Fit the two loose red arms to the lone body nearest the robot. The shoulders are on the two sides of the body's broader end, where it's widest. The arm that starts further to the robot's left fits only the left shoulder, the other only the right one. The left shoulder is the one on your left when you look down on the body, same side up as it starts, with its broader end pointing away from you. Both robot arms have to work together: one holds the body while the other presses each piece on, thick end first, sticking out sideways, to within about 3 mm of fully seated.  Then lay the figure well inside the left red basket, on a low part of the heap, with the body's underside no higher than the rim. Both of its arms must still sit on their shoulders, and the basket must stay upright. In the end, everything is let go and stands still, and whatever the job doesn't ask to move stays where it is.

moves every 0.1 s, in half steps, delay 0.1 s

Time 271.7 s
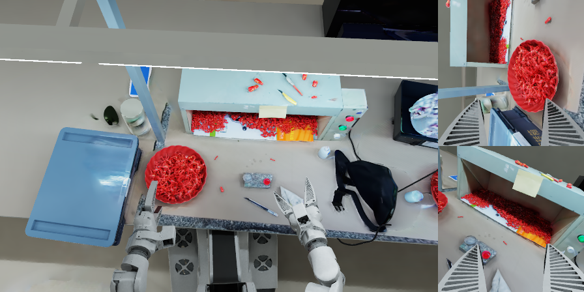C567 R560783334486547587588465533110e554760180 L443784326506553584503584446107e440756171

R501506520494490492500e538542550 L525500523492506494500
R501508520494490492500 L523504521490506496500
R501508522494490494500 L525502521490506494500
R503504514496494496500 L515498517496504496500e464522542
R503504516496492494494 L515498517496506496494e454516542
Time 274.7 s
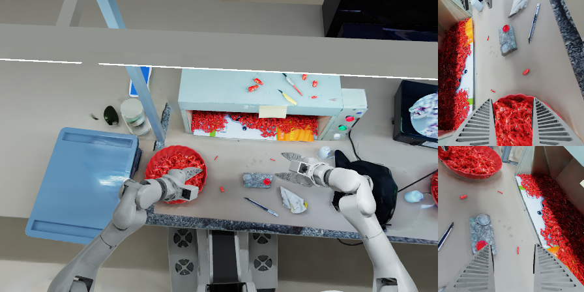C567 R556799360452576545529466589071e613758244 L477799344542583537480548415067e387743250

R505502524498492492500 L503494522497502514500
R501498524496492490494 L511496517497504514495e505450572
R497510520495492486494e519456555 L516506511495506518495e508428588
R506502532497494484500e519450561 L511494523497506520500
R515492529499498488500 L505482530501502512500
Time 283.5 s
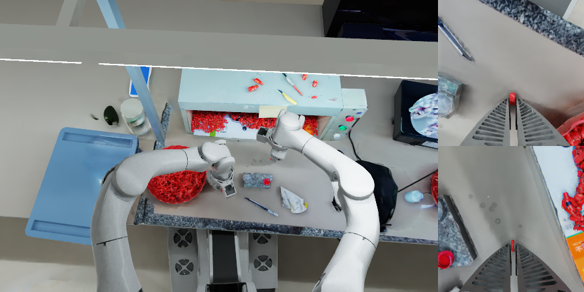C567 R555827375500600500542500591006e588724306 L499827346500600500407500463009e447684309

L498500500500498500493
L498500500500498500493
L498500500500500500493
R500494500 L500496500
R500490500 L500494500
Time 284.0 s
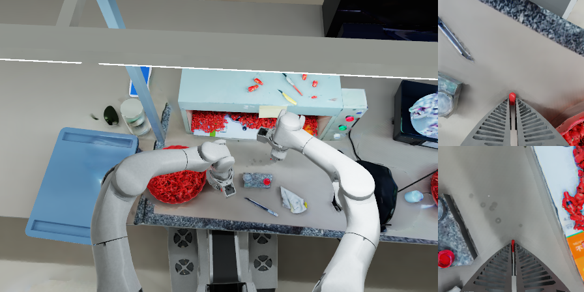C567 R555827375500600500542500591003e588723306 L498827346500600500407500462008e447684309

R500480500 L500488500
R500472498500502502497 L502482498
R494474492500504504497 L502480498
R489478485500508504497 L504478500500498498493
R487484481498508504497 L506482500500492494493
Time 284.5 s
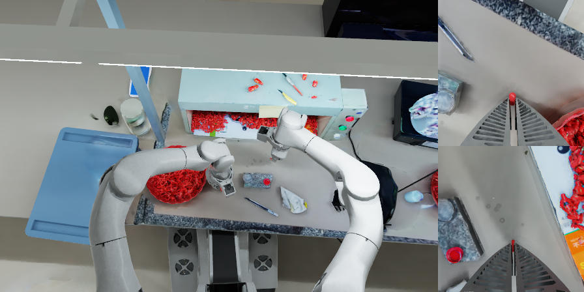C567 R554822373498600500543501590003e590722306 L498824346500600500407500462008e445682309

R485488477498508506497 L506484500502488490493
R491494484498506504497 L504488500502492492493
R495496482498506504497e510488498 L504488500502490492493
R487492479498508506497e512486497 L508488500505486488493
R494488494500506502497 L506492502504490490493
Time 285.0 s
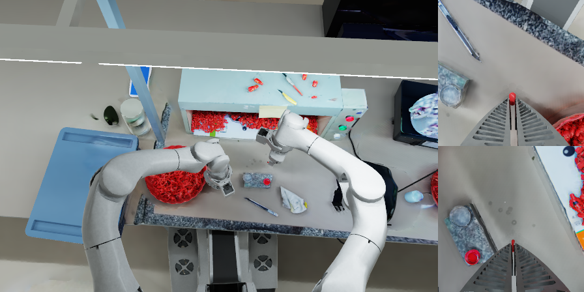C567 R550820368493600498549505587003e592721305 L499821345506600501411506455008e440679308

R492490490500506502497 L504490500502490490493e464500494
R485488483500508506497 L506490498503486486493
R493496482498506504497 L504494500502488490493
R495498480496506502497e508490498 L502494498500488490493
R487492477498506504497e510486498 L508490498501486486493
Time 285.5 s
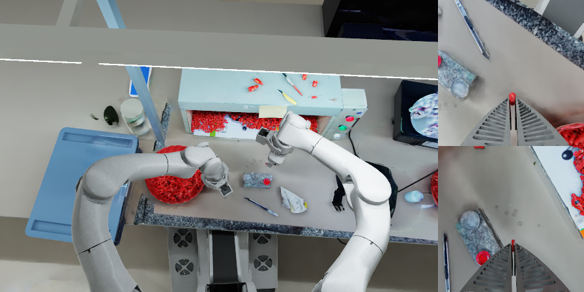C567 R548818365490599498553507584003e595721304 L499820345515599505417515447008e431679306

R494488494 L506492500502490490493
R494488490500506504497 L504492500502490490493
R487486483498508506497 L506488498501486486493
R493498482496506502497 L504490500500488490493
R493498480496506502497e508484498 L504490500500488490493
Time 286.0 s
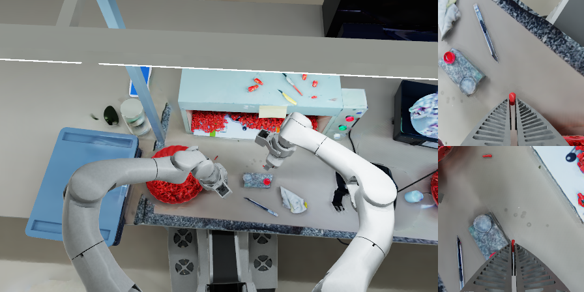C567 R545815361486599497557510582003e597719303 L501818344524597507425524439008e424679304

R487492479498508506497e512482497 L508488498501486486493
R492484502502504504497 L504492500500490490493
R490488496500504504497 L504492498500490490493
R483488485500506506497 L506490496499486486493
R493496484498506504497 L504494498498490490493
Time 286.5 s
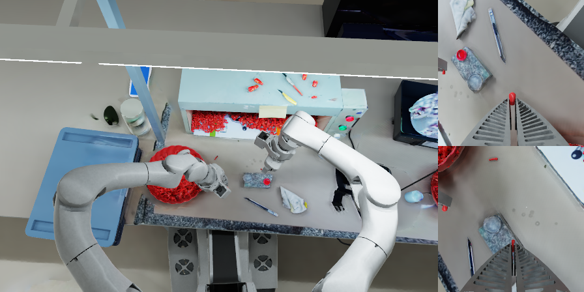C567 R541813357482598496561514578003e598717303 L502816344533594510434530432008e417680302

R495494486498506502497 L504494500498490490493
R487490481498508504497e512482497 L508490498499486486493
R494490490 L504492498500490490493e469516487
R490486498502504504497 L504492496498490490493e469518485
R483488487498506506497 L504494496499488486493
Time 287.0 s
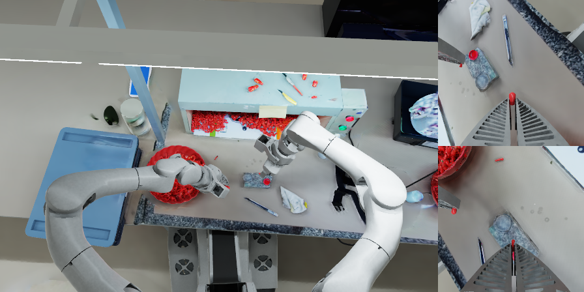C567 R539812352479598495564518575003e601715301 L503814343540591513443536426008e410683299

R491494488498506504497e510480496 L502496498498490490493
R495496484498506504497e514472497 L502494496496490490493
R484478497502508506497 L506490496497488486493
R488484499500504504497 L506492496499490488493
R488490493500504504497 L506492496499490488493
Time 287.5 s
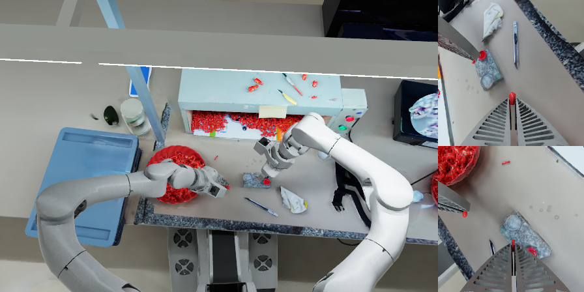C567 R536810348475597493567522571003e604712300 L503813343548586515454539420008e404686295

R485488487498508504497e512472495 L508490496497488486493
R488492489498506504497e512466497 L506492496497492488493
R486478507504506504497 L506492496497492488493
R478480491500506506497 L506490498497488486493
R490490492500504504497 L506492498499492488493
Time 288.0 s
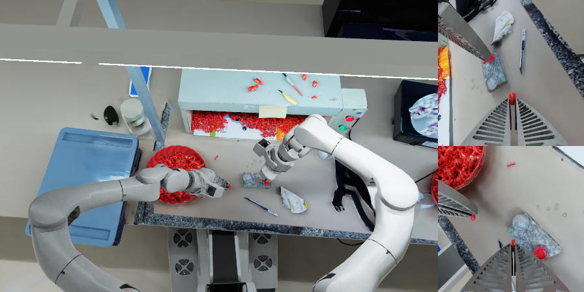C567 R533808344471596493570526567003e606708299 L504811342556581517466541416008e399689292

R490492492500506504497e510476492 L506492496497492488493
R485488485498508506497e512472493 L506490496495490486493
R484480503502506504497 L506492496497492488493
R488486497500506504497 L506492496497492488493
R485488485498506506497 L508488496495490484493
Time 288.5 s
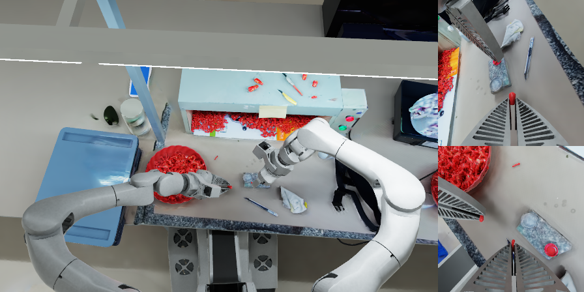C567 R530806340468594492572530563003e608705297 L505810341562576519476542412008e394692288

R488492491498504504497 L506492498497492488493
R488492491498506504497e508480494 L504492498497492488493
R485490485498508506497e510478490 L506490498495490486493
R484482499502506504497 L504492498496492490493
R488486495500506504497 L502492500497492488493e485520483
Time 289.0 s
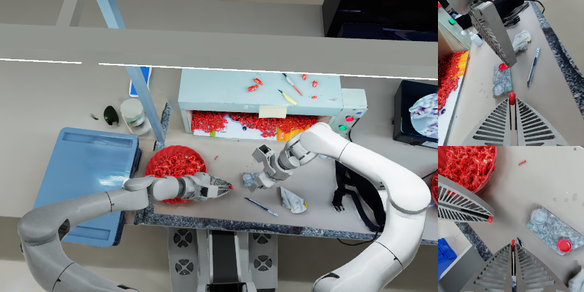C567 R527804336464593491574534558003e610703295 L507808340569569521488540409008e391695285

R485488487498506506497 L506488498493490484493e483524479
R488492491498506504497 L502496496495492488493
R488490489498506504497 L500498498494492490493
R485488485498508504497 L502492500495490486493
R488492491498506504497 L502494502496494490493
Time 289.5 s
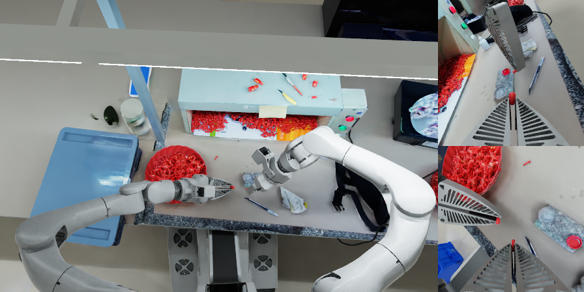C567 R524802332460591490575538553003e612702293 L508806339575562523498537407008e388699281

R490492494498504504497 L500496502496496492493
R487490487498506504497 L502496502496496494493
R489490487498506504497 L500496502498496496493
R488490491498506504497 L500496504
R488492491498506504497 L502496502
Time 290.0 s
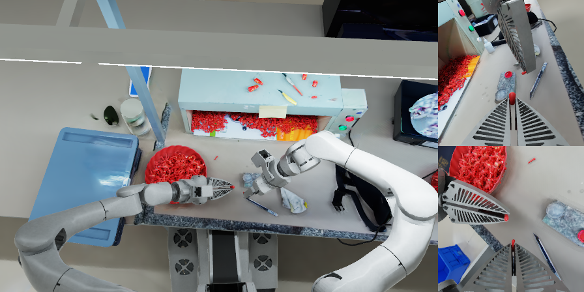C567 R521800328457590489576542549003e614702291 L508805339577559524503534406008e387701280

R490492492498504504497 L502496500
R492494496 L502498500
R490496496498506504497 L502498502
R488498495498508506497
R490500498496506506497
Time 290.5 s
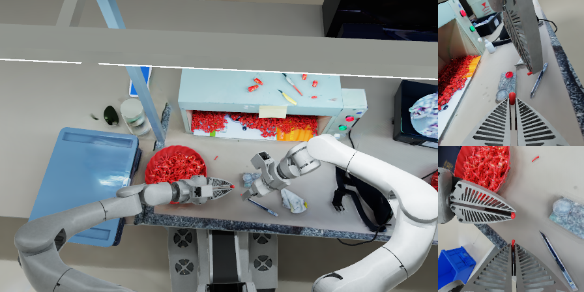C567 R519798326454588489577546545003e616702290 L508805340577558525504534406008e387701280

R492502498e500496500
R494504500498504504497
R490500508500504506497
R492504508498504506497
R494508508496504504497
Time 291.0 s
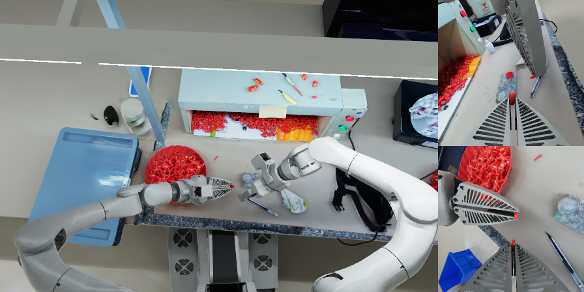C567 R517799325450586488576550542003e616703289 L508805340578558525504535406008e387701280

R496506508
R494506506498504504497
R492506506498506506497
R494508508498506504497
R496504508
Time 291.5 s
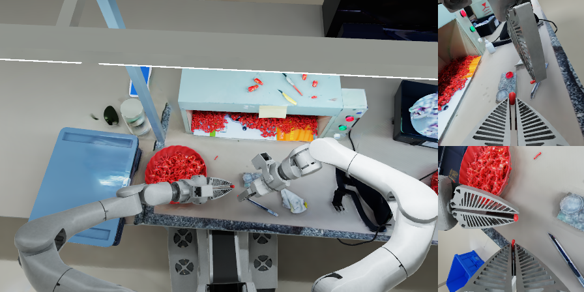C567 R515801326447584487575554538003e616704289 L508805340578558525504535406008e387701280

R494504506498504504497
R492504506494508506497
R496504506496506504497
R496504504
R496504504498504502497
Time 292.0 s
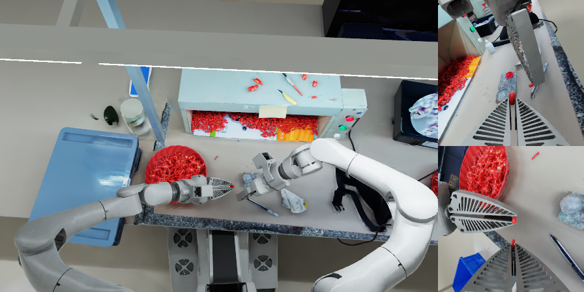C567 R514801327444582487575557534003e616706289 L508805340578558525504535406008e387701280

R498502504 Le504492506
Le504492506
L500496506
hold
L498504498
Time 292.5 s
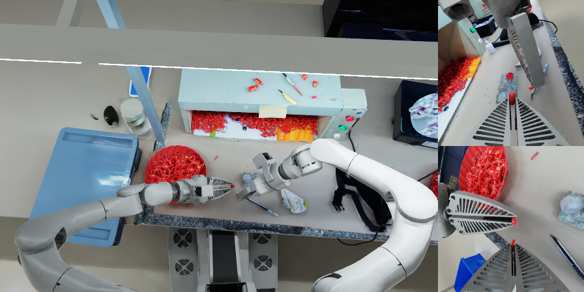C567 R514802327444582487575557532003e616706289 L508805340578558525504535406008e388700280

hold
hold
hold
hold
R496502510506494500497
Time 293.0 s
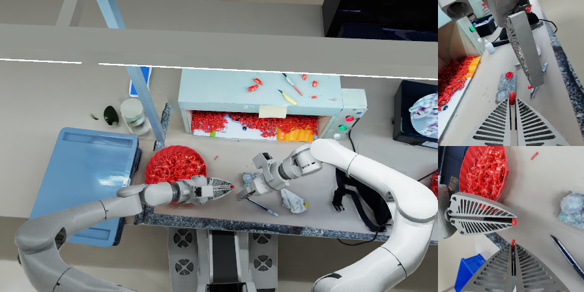C567 R514802327444581487575557532003e616706289 L508805339578558524504535406008e388700280

R493502518510490502497
R495502514508492502497
R498502510
R497500512
R499500512
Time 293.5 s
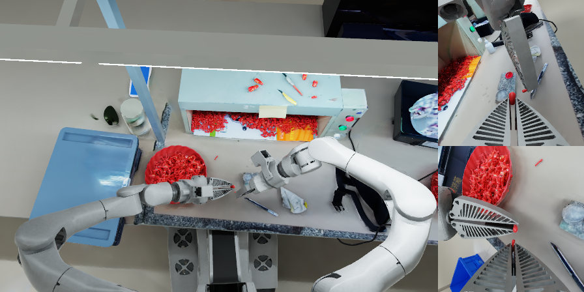C567 R513802330443581488573557537003e615706290 L508805339578558524504534406008e388700280

R500500508
R500500508
R500500506
R500500504
R500500504
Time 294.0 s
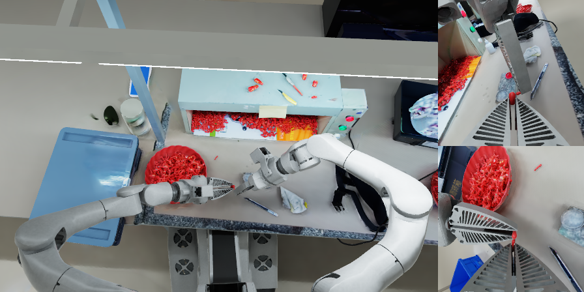C567 R512802333443581488573557537003e613706292 L508805339578558525504535406008e388700280

hold
hold
hold
hold
R500500502500500500514
R500500502500500500512
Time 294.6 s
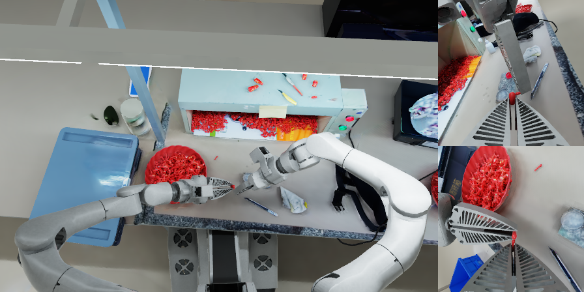C567 R512802333443581488573557538004e613706292 L508805340578558525504535406008e388700280

R500500502500500500510
hold
hold
hold
R508492498
R514484499
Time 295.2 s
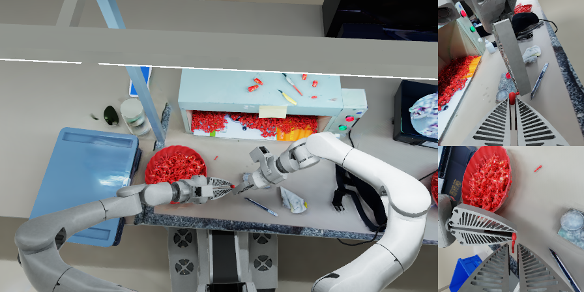C567 R512802333443581488573557538014e613706293 L508805340578558525504535406008e388700280

R522480511504496494500
R527482519508492490500
R528500539515486485500
R526516549519480481500
R520520551519476479506
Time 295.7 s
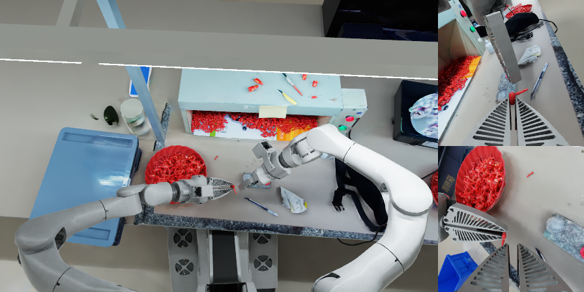C567 R519801338451587490574548547014e611703295 L508805340578558525504535406008e388700280

R520522549519474479506
R510520547517472479505
R502520542515470481500
R482518537515468485500
R467518530513466489500
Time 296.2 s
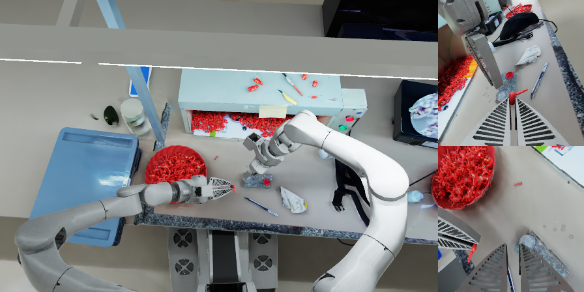C567 R522807352471596496564523573021e597701305 L508805340578558525504535406008e388700280

R457516528513464489500
R455514528513464489500
R455512526510464490500
R457512528510464492500
R457510530510464492505
